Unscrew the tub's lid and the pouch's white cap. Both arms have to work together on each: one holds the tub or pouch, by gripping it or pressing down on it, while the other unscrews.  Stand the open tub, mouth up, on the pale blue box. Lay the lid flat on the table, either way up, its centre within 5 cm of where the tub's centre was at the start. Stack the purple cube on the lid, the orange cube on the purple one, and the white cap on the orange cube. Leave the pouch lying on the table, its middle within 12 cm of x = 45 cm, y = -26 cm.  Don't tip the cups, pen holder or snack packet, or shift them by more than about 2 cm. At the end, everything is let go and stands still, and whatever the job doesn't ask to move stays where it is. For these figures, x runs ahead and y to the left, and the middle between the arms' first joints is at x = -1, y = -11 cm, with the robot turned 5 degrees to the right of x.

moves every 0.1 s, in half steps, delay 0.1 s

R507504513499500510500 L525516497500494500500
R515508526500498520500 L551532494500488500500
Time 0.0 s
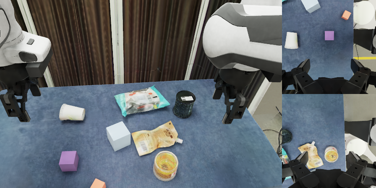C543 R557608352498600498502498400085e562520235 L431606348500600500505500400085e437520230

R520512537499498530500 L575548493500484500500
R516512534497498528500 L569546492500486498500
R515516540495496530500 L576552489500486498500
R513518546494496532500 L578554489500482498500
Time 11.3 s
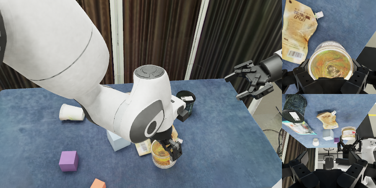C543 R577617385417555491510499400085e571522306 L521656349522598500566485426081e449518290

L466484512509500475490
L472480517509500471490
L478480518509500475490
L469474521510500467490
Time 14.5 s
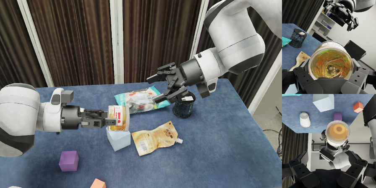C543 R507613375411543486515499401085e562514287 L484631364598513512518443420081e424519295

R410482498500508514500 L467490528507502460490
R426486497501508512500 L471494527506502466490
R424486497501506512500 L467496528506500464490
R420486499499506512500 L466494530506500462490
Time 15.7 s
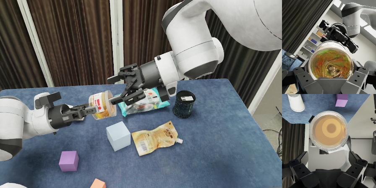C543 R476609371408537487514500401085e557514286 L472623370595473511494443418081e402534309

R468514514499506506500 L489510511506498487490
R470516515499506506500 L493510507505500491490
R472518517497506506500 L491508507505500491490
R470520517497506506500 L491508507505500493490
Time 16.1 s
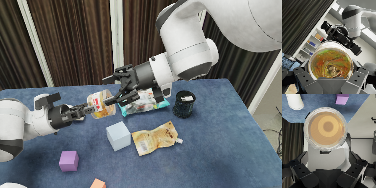C543 R473610370408537487514500401085e556514286 L471623371595469511492444418081e400537311

R470520517497504506500 L493508507505498493490
R474518519499504506500 L495510505503498494490
R480516520499504506500 L498508502
R483512524499506506500
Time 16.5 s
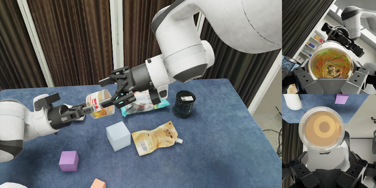C543 R471611369408537487514499401085e555514286 L470624372594467511491446416081e398539312

R487510525499506508500
R487510525499506508500 L502494500
R487510523499504508500 L502494500
R490512521 L504494498
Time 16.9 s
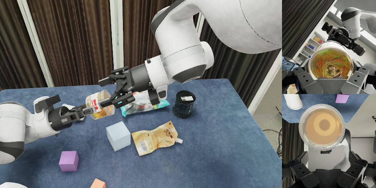C543 R470611370407536488512499401085e555515287 L470625372593465512490446416081e397541313

R490508517 L504494498
R493504511 L504496498
R496496504 L502496498
R500492500
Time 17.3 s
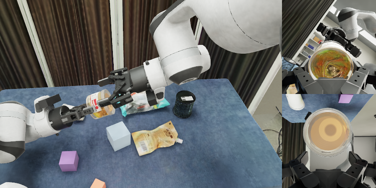C543 R469613372407534489512499401085e553516290 L470625372593465511490446416081e397541313

R502492496
R504492496
R505494495
R507496495
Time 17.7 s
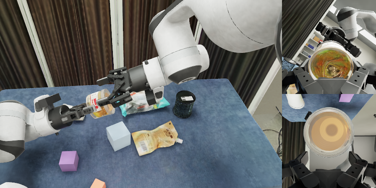C543 R468613372407534488512499401085e553516291 L470624372593466511490447416081e397540313

R506496497 L502502496
R505496495 L502504496
R505496495 L502504496
R503496494
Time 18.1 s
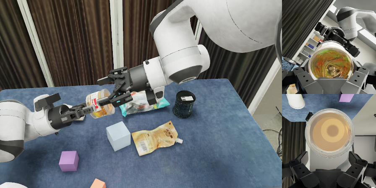C543 R468613373407534488512499401085e553516291 L470624372593466511490447416081e397540312

R503496492
R503496492
R503498494
R503498494
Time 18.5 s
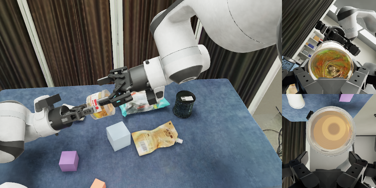C543 R468612372406533488512499401085e553516291 L471624371594466511490446416081e397540312

hold
hold
hold
hold
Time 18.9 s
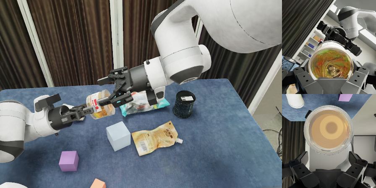C543 R469612372406533488512499401085e553515290 L470624371594467511491446416081e397540312

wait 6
R506512501
R514522502
R516528502
R516532502
R512532503
R509532505
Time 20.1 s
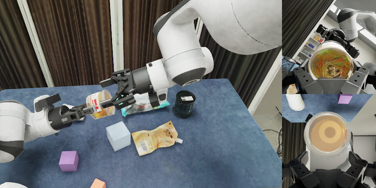C543 R471614371406534489511499401085e554515290 L470624372594467511491446416081e397540312

R507534507
R507536507
R507538509
R507538509
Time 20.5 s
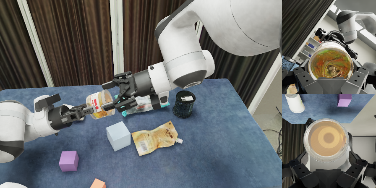C543 R472616371407534489511500401085e553516291 L470624372594467511491446416081e397540312

R507536509
R509538509 L500496502
R507534509 L498496504
R507538509 L498494504
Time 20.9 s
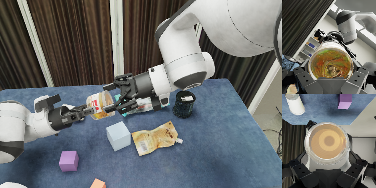C543 R473618371407535489512501401085e553516292 L471625371594467511491446417081e397540312

R507540509 L498494504
R507538509 L498494504
R507536507 L498494504
R505534507 L498494504
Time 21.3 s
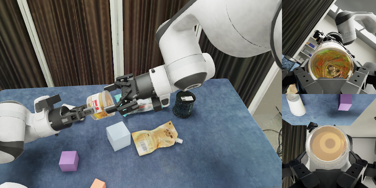C543 R473619371407535489512501401085e553516292 L471625371594467511491446417081e397540312

R504532504 L498494504
R502530504 L498494504
R502528504 L498496504
R502528504 L498496504
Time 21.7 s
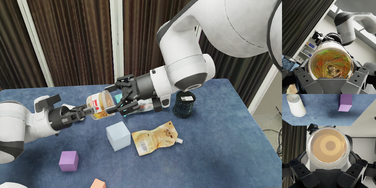C543 R474620372407535489512501401085e552517294 L471625371594467511491446417081e397540312

R498522504 L498498504
R496512502
R492498501
R490490499
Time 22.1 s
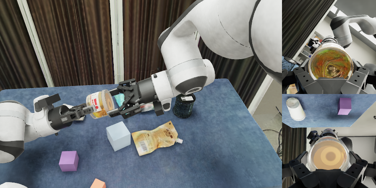C543 R475625372407534488512499401085e551518297 L470624372593466512491446416081e397540312

R490486497
R492486497 L502504496
R492488497 L504504496
R495488495 L504506496
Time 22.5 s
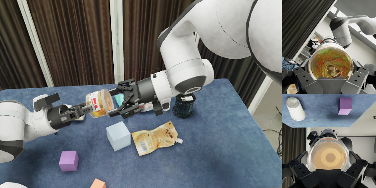C543 R474625373407534488512499401085e551518298 L470624372593466512491446416081e397540312

R495488495 L504506496
R496488496 L504506496
R496488496 L504506496
R498488496 L504506496
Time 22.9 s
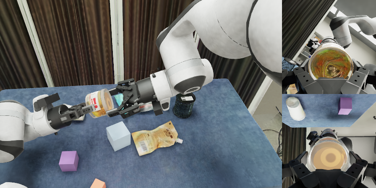C543 R474625373407534488512499401085e551518298 L470624372593465512491446416081e397540312

R498490496 L504506496
R500490496 L504506496
R500492496 L504506496
R502494496 L504506496
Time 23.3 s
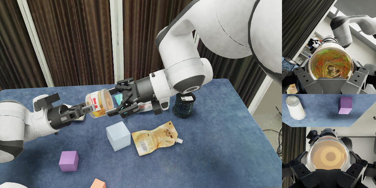C543 R473624373407534488513500401085e551518297 L470624372593465512491446416081e397540312

R504498498 L504506496
R504500498 L502506496
L502506498
L500506498
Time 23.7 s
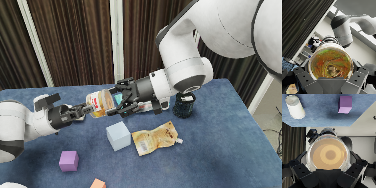C543 R474623372407534488512499401085e551518297 L470624372593466511490446416081e398540312

L500506498
L500504500
hold
hold
hold
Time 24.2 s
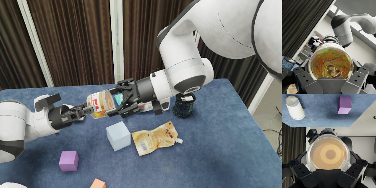C543 R474624372407534488512499401085e551518297 L471624372594466511491446416081e398540313

hold
hold
hold
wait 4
R500500502502502500460
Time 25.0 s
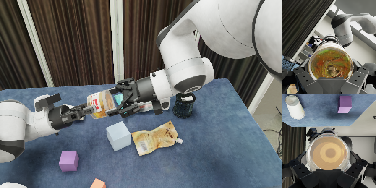C543 R474623372407534488512499401085e551518296 L471624372594467511491446416081e398540313

R500500502502502500460
R500502500502502500460
R498502500502502500460
R498502500502500500460
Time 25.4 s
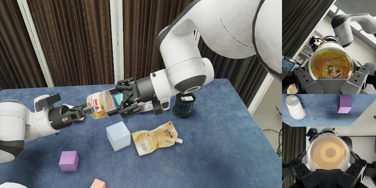C543 R474623372406534488512499401083e551518296 L471624372594467511491446416081e398540312

R500502500502500500460
hold
hold
hold
hold
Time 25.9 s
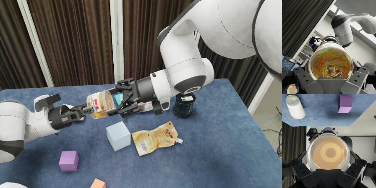C543 R474623372406533489512500401083e551518296 L470624372594467511491446416081e398540312

R500502500544484505490
R500502500587470510490
R500502500615460513490
R500500502593466511490
